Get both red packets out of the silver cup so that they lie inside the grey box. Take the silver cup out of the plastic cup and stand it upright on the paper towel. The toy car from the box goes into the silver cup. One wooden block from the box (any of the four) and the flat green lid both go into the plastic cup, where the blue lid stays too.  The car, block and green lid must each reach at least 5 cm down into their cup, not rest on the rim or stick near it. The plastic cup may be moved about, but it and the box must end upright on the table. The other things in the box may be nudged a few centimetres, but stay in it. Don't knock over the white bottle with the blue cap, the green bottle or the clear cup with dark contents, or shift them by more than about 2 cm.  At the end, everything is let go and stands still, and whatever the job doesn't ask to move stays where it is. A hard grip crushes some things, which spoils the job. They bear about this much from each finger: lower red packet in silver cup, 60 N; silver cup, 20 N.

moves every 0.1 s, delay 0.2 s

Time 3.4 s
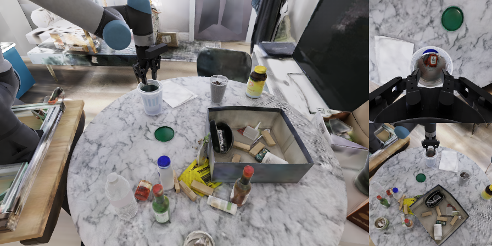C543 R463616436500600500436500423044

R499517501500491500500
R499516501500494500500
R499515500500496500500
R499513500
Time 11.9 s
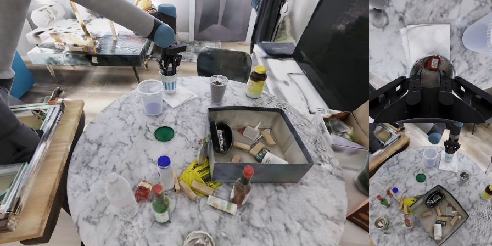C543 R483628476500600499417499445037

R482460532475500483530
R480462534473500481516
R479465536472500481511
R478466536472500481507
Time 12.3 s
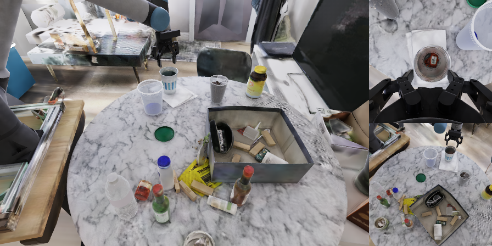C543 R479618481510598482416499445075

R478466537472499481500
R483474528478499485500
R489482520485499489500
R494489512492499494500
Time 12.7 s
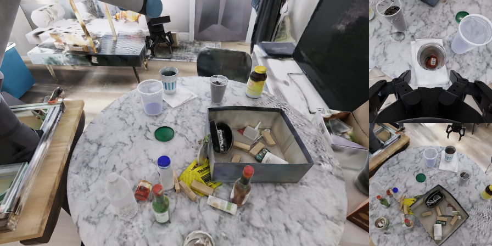C543 R474611489525588460416499445084

R497494507496500497500
R498497504
R499498503
R500499502
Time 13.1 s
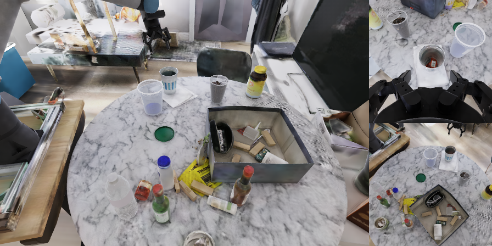C543 R472607492531582452417499445084

hold
hold
hold
R500505497498501499500
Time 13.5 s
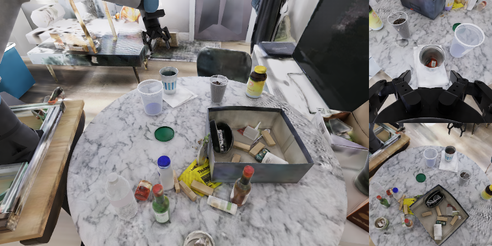C543 R472607493531582452416500445084

R501518492492503497500
R502535484483506493500
R504552478474508489500
R506565475466507484500
R507573476462504479500
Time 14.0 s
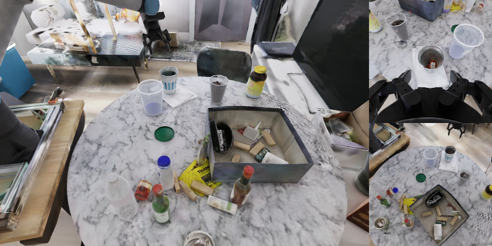C543 R472611491532578446415498447084

R509575481461499476500
R509573488464494476500
R509565495469491479500
R507551499477490484500
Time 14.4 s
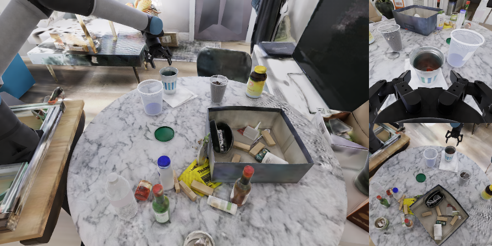C543 R474629485541548423412498452084

R504535501485492490500
R502521501492495494500
R501511501496497497500
R501505500
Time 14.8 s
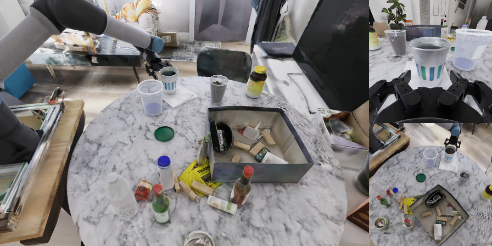C543 R475640485551529419416500446084

R500502500
hold
hold
hold
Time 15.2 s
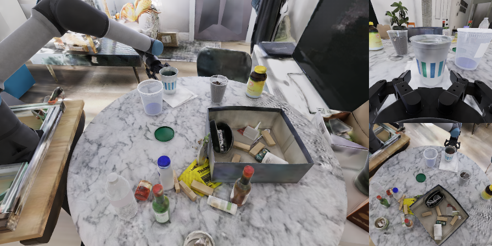C543 R476642485553526419417500445084

hold
R506503491
R519508472
R530512452
R533510446
R527506456
R518502470
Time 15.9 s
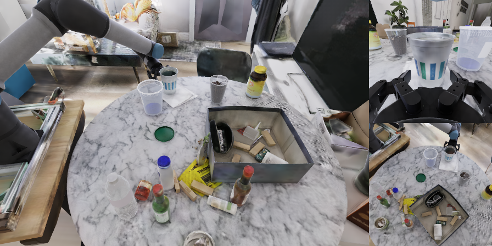C543 R480645478554526420417500445084

R511499483
R506497491
R504496495
R503496497
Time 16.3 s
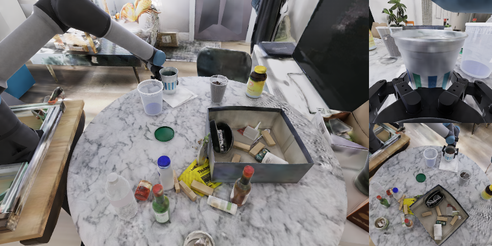C543 R484647472553526419417500445084

R502497499
R501498500
hold
hold
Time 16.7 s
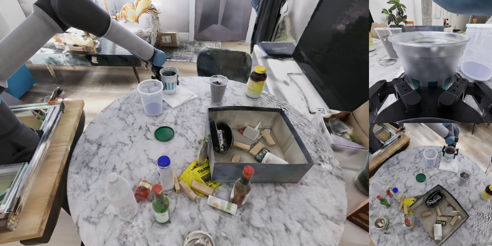C543 R485646470553526419417500445084

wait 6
R499501501
hold
hold
hold
hold
hold
R500501500500500500491
R500501500500500500491
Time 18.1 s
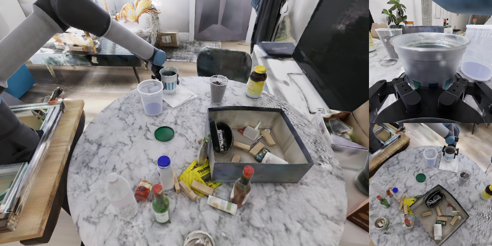C543 R485645471553526419417500445084

R500500500500500500491
hold
hold
hold
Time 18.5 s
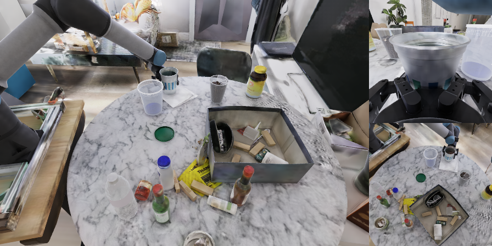C543 R485646471553526419417500445077

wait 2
R505486495502502499500
R509473490504505498500
R522462478508510495500
R533454466512515493500
R542450457516519491500
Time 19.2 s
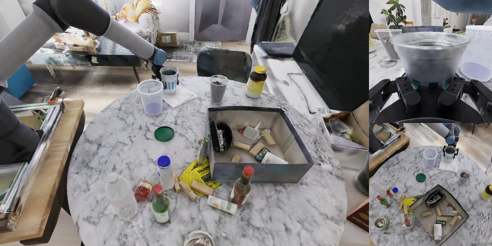C543 R485644470552527419416501446075

R547449452518522489500
R550448449519523489500
R540459460515518491500
R540459460515518491500
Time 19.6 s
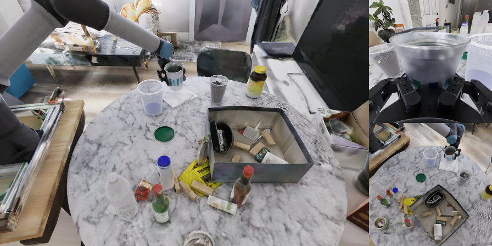C543 R494633461542533416410512459075

R542458458516519490500
R546454454518521489500
R549450451519522488500
R551448449520523488500
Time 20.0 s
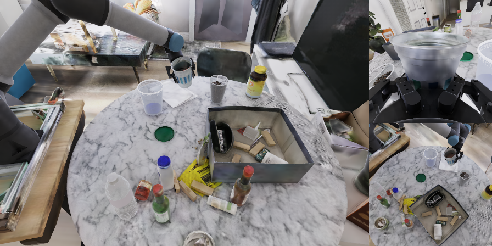C543 R504624452532542415406523476075

R540459460515518491500
R540459459515518491500
R541458458516519491500
R545454454517521490500
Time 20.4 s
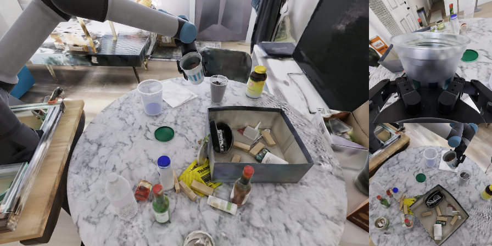C543 R515613441521552417406533497075

R549450451519522489500
R551448449519523488500
R540459460515518490500
R540458459515518490500
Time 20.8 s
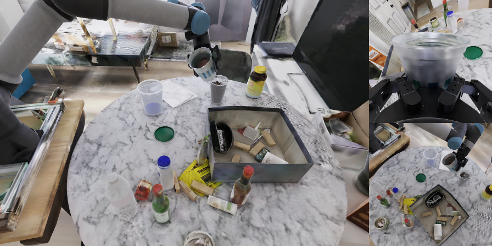C543 R526604431512562423410539518075

R541458458515519490500
R545455454517521490500
R536465462514517492500
R525476472510512495500
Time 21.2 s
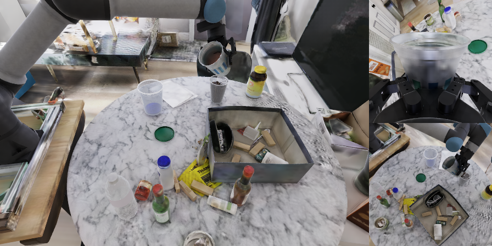C543 R536594422506572430417542537075

R514486482505507497500
R507494490503503499500
R504497494
R502499496
